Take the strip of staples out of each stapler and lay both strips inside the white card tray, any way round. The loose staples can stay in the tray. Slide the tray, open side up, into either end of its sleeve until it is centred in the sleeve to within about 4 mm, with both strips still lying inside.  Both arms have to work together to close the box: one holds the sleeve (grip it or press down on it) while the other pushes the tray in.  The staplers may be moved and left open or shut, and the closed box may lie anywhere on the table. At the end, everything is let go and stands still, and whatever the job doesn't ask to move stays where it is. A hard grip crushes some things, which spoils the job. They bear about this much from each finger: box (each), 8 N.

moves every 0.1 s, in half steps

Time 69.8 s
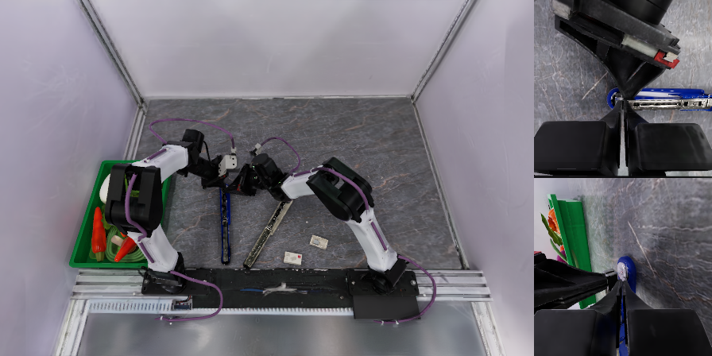C561 R460735370419548533553585505000 L461728369564577505509499400000

R509516501500504494500 L500502478
R509516501500504494500 L500502478
R509516501500504494500 L500502478
R509516501500504494500 L500502478
R509516501500504494500 L500502478
R509516501500504494500 L500502478
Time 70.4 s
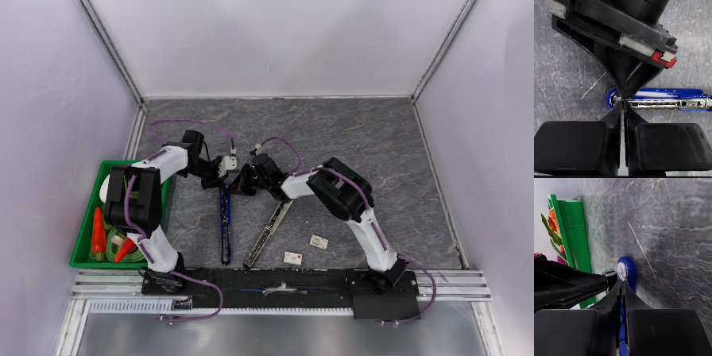C561 R460735370419548533553585505000 L461728368564577505509499400000

R509516501500504494500 L499502483
R509516501500504494500 L500502489
R509516501500504494500 L500502494
R509516501500504494500 L498500496
R509516501500504494500
R509516501500504494500
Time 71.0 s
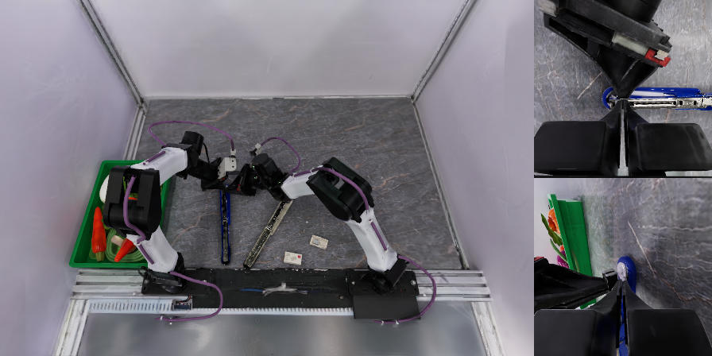C561 R460735370419548533553585505000 L460728367564577505509499400000

R509516501500504494500
R509516501500504494500 L500500496
R509516501500504494500 L501500493
R509516501500504494500 L501500493
R509516501500504494500 L502500495
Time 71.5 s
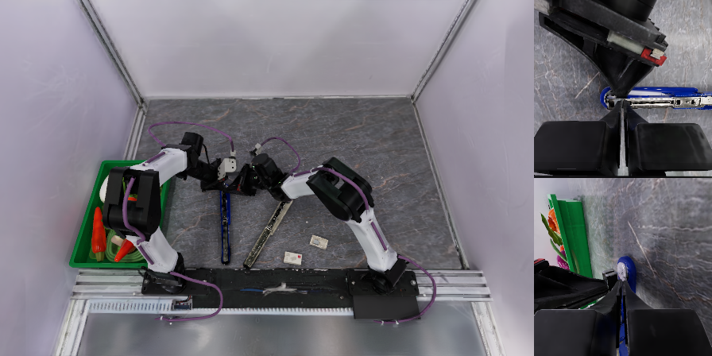C561 R460735370419548533553585505000 L460728367564577505509499400000

R509516501500504494500
R509514501500504494500
R509516501500504494500
R509516501500504494500
R509514501500504494500
R509516501500504494500
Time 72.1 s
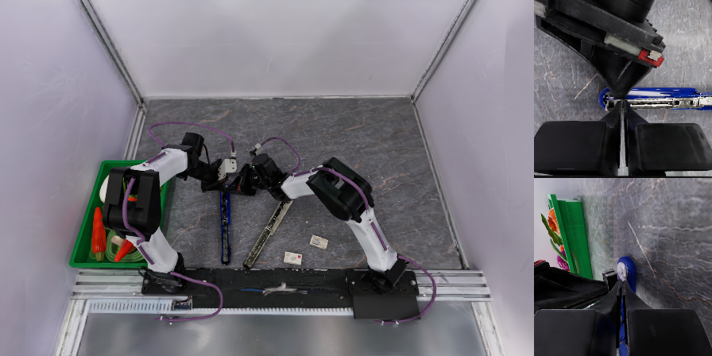C561 R460735370419548533553585505000 L461728366564577504508498400000

R509516501500504494500
R509516501500504494500
R509514501500504494500
R509514501500504494500
R509514501500504494500
R509516501500504494500 L500480500508500499500
R509516501500504494500 L499458498516500497500
R509516501500504494500 L500458500514500498500
R509516501500504494500 L502468506512500497500
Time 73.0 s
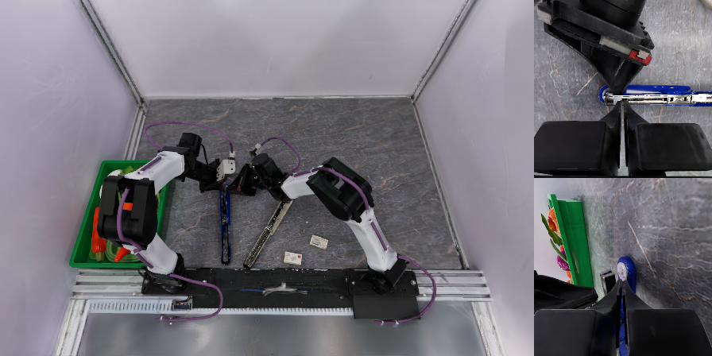C561 R460735370419548533553585505000 L460723365564576508509504400000

R509516501500504494500 L503492512
R509514501500504494500 L502508514497500499500
R509516501500504494500 L502508514497500499514
R509516501500504494500 L502508514497500499509
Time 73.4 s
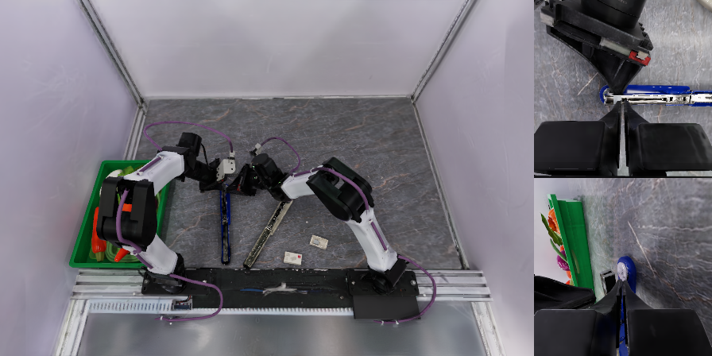C561 R460735370419548533553585505000 L460724365564577508509503400006

R509516501500504494500 L501502517502500499508
R509516501500504494500 L501498517
R509516501500504494500 L501496519
R509516501500504494500 L503496518
R509514501500504494500 L503496518
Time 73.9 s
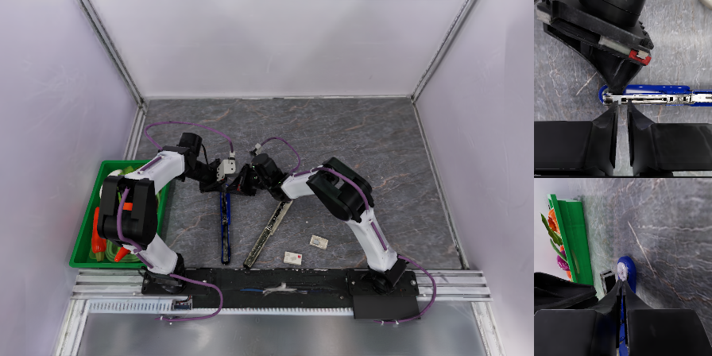C561 R460735370419548533553585505000 L460724365564577507509502400009

R509514501500504494500 L503496516504500498508
R509516501500504494500 L502496514504500498508
R509516501500504494500 L502496510504500498506
R509516501500504494500 L500496506
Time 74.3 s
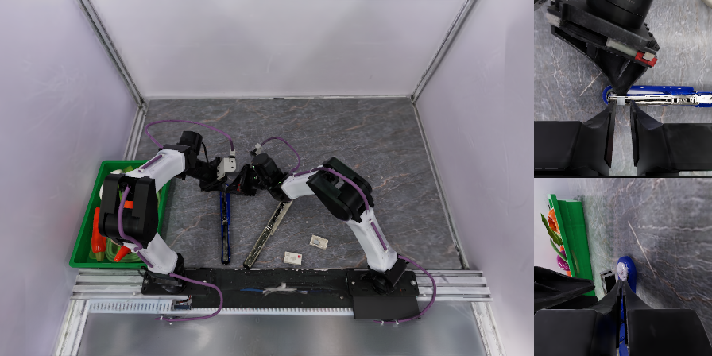C561 R460735370419548533553585505000 L460724366564577508509503400016

R509516501500504494500 L500498504
R509516501500504494500
R509516501500504494500 L501506502497500499500
R509516501500504494500 L503514501496500500500
R509516501500504494500 L502518499494500500500
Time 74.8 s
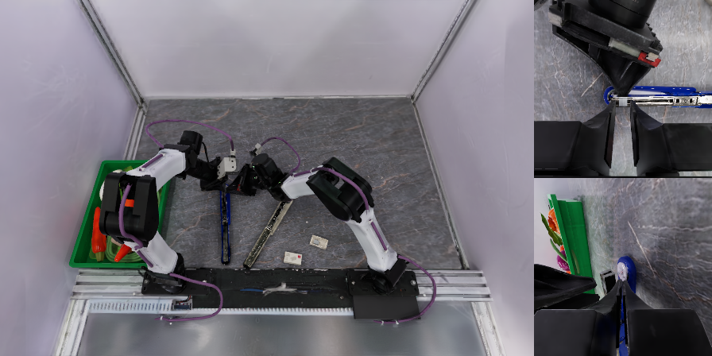C561 R460735370419548533553585505000 L461725367564577508509503400016

R509516501500504494500 L502520499491502499500
R509516501500504494500 L500518500491500499500
R509516501500504494500 L500518500491500499500
R509516501500504494500 L501514493494500500500
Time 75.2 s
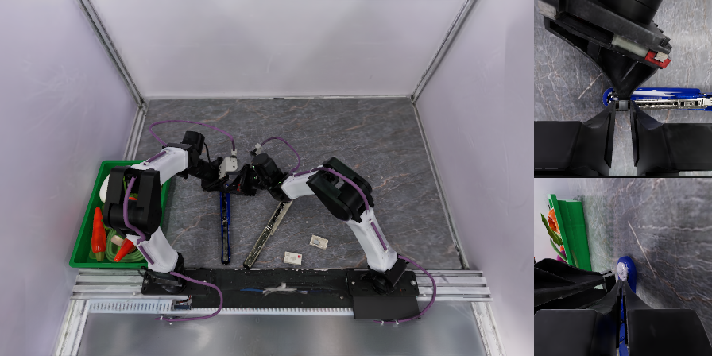C561 R460735370419548533553585505000 L461728367563577505509499400016

R509516501500504494500 L501506493
R509514501500504494500 L501502493
R509516501500504494500 L500502496
R509516501500504494500 L500502496
R509516501500504494500 L500502496
R509516501500504494500 L500502496
R509514501500504494500 L500502496
R509516501500504494500 L498502496
R509516501500504494500 L498502496
R509516501500504494500 L500502496
R509516501500504494500 L500502496
R509516501500504494500 L500502496
R509516501500504494500 L498502496
R509516501500504494500 L500502496497500499495
R509516501500504494500 L500502496497500499495
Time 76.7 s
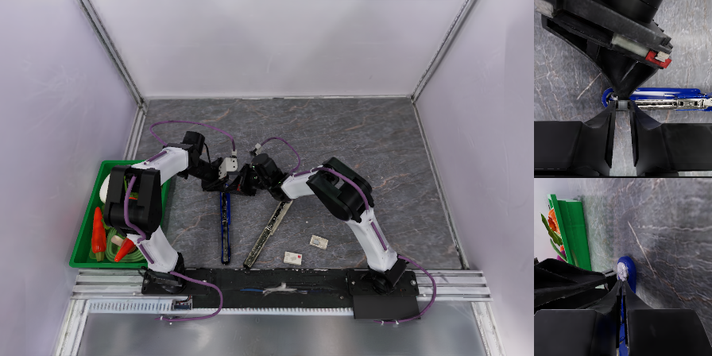C561 R460735370419548533553585505000 L461728367563577505509499400016

R509514501500504494500 L500502496497502499494
R509516501500504494500 L500502496
R509516501500504494500 L500502496
R509516501500504494500 L500500496
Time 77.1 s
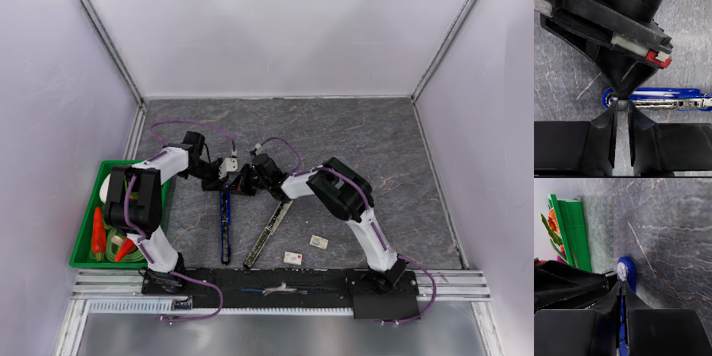C561 R460735370419548533553585505000 L461729367563577504509498400010

R509514501500504494500
R509516501500504494500
R509516501500504494500 L502500499499502498495
R509514501500504494500 L502500499500500500495
R509516501500504494500 L502500499500500500495
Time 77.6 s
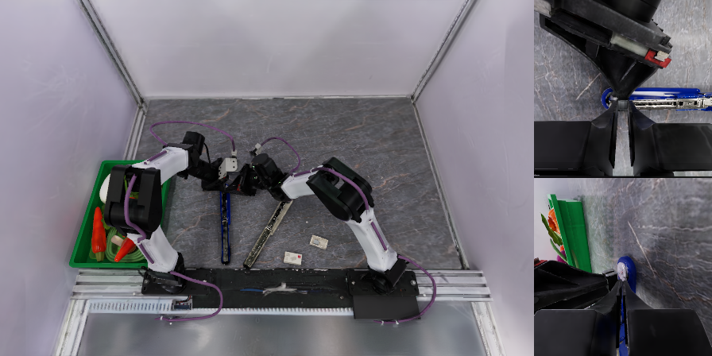C561 R460735370419548533553585505000 L461729367563577504508498400010

R509516501500504494500 L502500499500500500505
R509516501500504494500
R509516501500504494500
R509516501500504494500
R509516501500504494500
R509516501500504494500
R509516501500504494500
R509516501500504494500
R509516501500504494500
R509516501500504494500
R509516501500504494500
R509516501500504494500
R509516501500504494500
R509516501500504494500
R509516501500504494500
R509516501500504494500 L500488500504500498500
R509516501500504494500 L499476498508500499500
R510494498503502497500 L499466498512500497500
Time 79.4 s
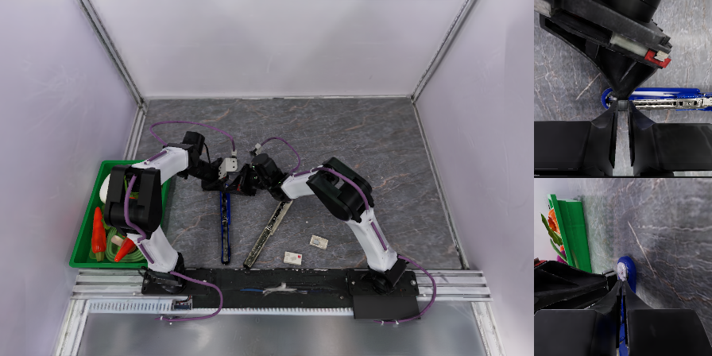C561 R460735370419548533553585505000 L461728367564577504508498400010

R509474496504502500500 L499456498516500497500
R510474493 L499462498514500498500
R509476496 L500474500510500498500
R506476498 L500486500506500500500
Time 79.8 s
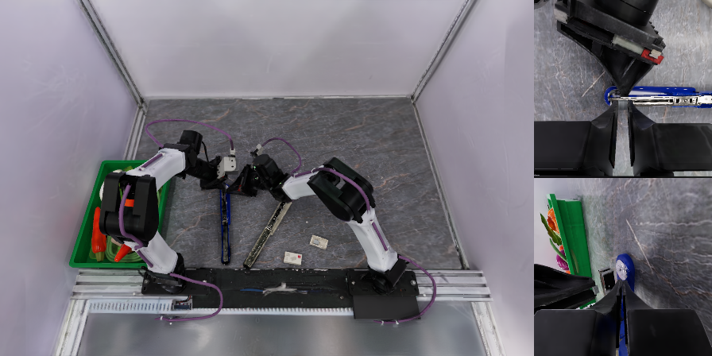C561 R461735370419548534553585505000 L461724367564576508508503400010

R502476499 L499492498
R502476499 L499492498
R502476499 L499492498
R513472501504502500500 L500492500
R523468503503504501500 L501490502
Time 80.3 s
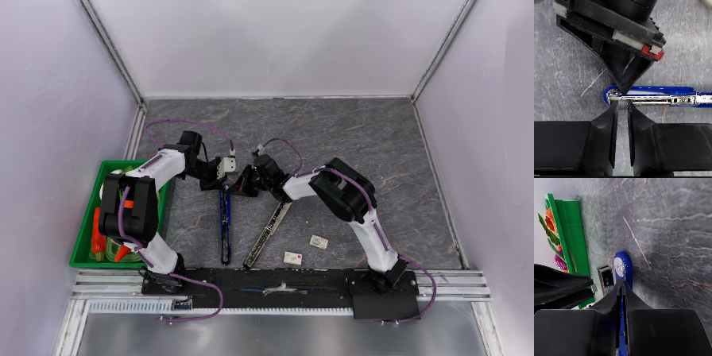C561 R463735369421551534555583504000 L461723366564576508508503400010

R530462505503504503500 L500494504
R533456510504506505500
R526426520510506513500
R530412529513508516500
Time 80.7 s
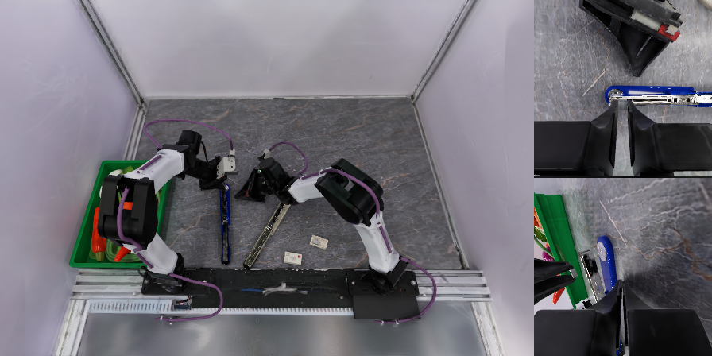C561 R470737365425558533561579499000 L461723367564576509508504400010

R530392531517500515500
R526372530520492511500
R532366525525480507514
R541364520528472505508
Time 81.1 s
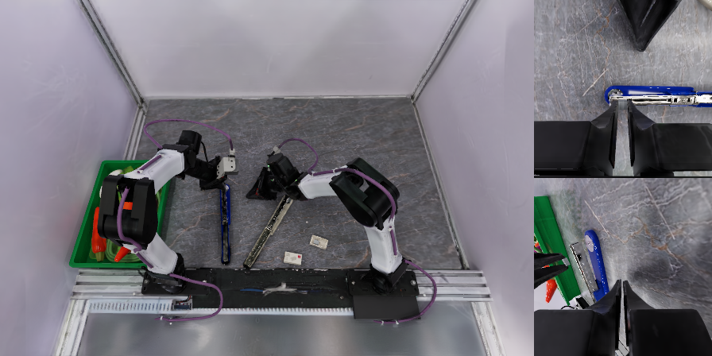C561 R480734364432566532569572499006 L461723367564576509508505400010

R533374516528470510507
R540388512527466508504
R545402503526462504506
R538410503524464505505
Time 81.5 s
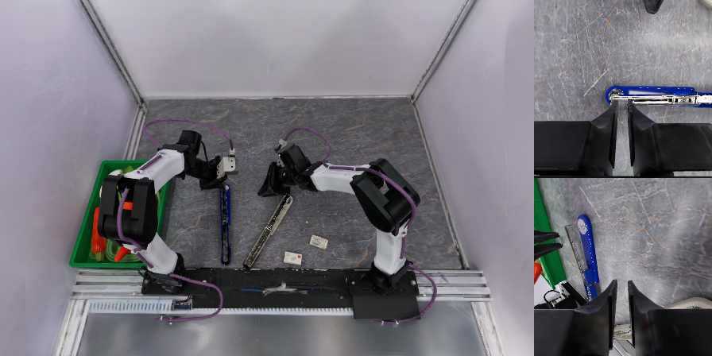C561 R492729363435572525576564510013 L461723367565576509508505400010

R544408505526462504508
R544408505528460504508
R535410511527464508506
R537410515529462507500 L515488489498492501500
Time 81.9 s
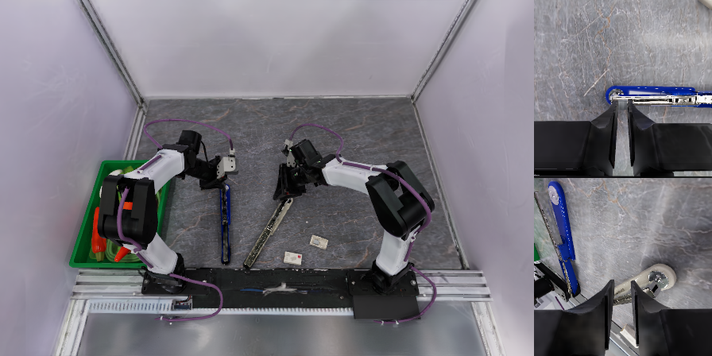C561 R503728359441579517580556521020 L461723367565576509508505400010

R540410518531462506500 L532476482497486499500
R532414524530466509500 L535470479498484501500
R530416529532466508507 L553464476500478500500
R526418530533468510507 L561466474501470502500
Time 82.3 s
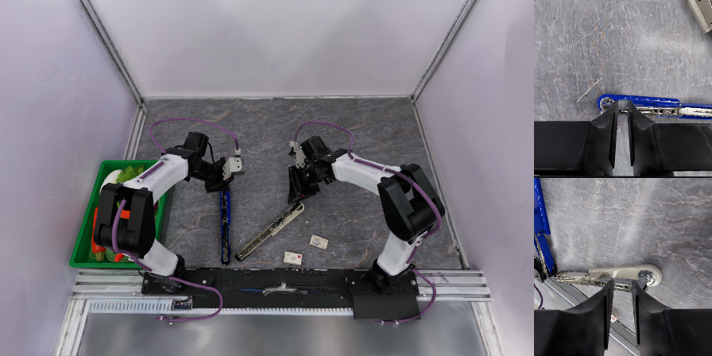C561 R515726355447585509582547533022 L466720363565576511514503401010

R528422531533466510506 L572474465498462501500
R511424537530476515500 L552480480498468501500
R513426540531476513508 L551480487500462500500
R516430543533476512507 L554482490500460500500
